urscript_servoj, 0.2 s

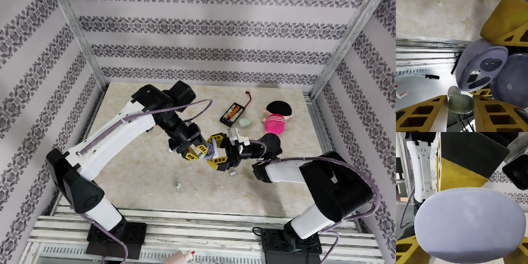R joints 29 94 32 80 -70 17, 215 -6 243, -16 98 10, 99 16 0, 58. L joints -36 93 99 -81 36 -64, 192 23 271, -21 -58 -79, 42 -78 46, 20. Camera -122 17 837, 57 2 -82, 5 -100 1
servoj([0.5010, 1.6405, 0.5550, 1.3977, -1.2147, 0.2913]) # right
rq_move(97) # right
servoj([-0.6224, 1.6291, 1.7223, -1.4117, 0.6349, -1.1223]) # left
rq_move(201) # left

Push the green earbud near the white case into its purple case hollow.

servoj([0.5097, 1.6435, 0.5593, 1.4053, -1.2209, 0.2954]) # right
rq_move(115) # right
servoj([-0.5937, 1.5810, 1.7103, -1.3810, 0.6588, -1.0826]) # left
rq_move(209) # left
